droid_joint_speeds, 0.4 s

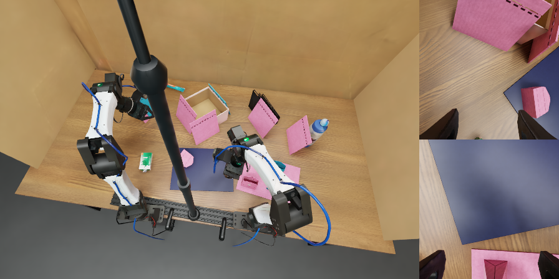R joints 26 77 57 -66 -12 -52, 197 -120 126, -3 22 -98, 97 -22 -8, 77. L joints 14 105 100 -75 34 40, 389 251 219, 27 -50 -82, -52 -79 31, 47. Camera -126 -47 1003, 46 2 -89, 8 -100 1

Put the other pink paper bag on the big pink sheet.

[0.38, 0.35, 0.32, 0.13, 0.06, 0.47, 0.11, 0.00, 0.00, 0.00, 0.00, 0.00, 0.00, 0.52]
